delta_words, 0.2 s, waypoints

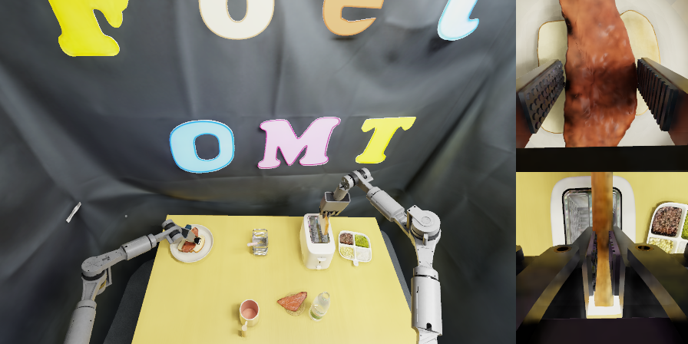R 341 1008 726, 1 97 25, 100 -1 -1, 8. L -302 1238 720, 10 94 33, 96 0 -28, 57. Camera 1287, 2 71 70, 100 -3 0

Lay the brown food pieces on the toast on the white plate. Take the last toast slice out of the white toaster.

R right 0 tipaway 0 close 6 L left 1 down 10 near 1 tipaway 0 open 13
